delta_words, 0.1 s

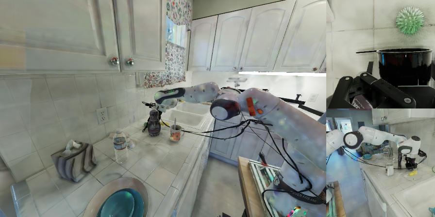R -98 462 837, -43 89 -16, 47 37 80, 88. Camera 489, 1 33 94, 100 -2 0

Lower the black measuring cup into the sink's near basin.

R right 1 up 1 near 1 tipaway 0 close 40
